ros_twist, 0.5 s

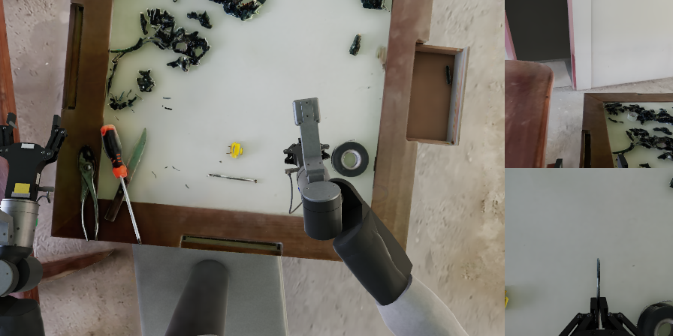R 399 -267 50, 42 -5 -91, 1 -100 6, 3. L 472 216 188, 96 -14 -25, -14 -99 0, 70. Camera 379 -132 965, -3 -3 -100, -9 -100 3

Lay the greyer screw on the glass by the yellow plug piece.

right_twist: {linear: {x: -0.012, y: 0.118, z: -0.024}, angular: {x: 0.01, y: 0.01, z: 0.26}}
right_gripper: {position: 0.000}
left_twist: {linear: {x: 0.000, y: 0.000, z: 0.000}, angular: {x: 0.00, y: 0.00, z: 0.00}}
left_gripper: {position: 0.070}
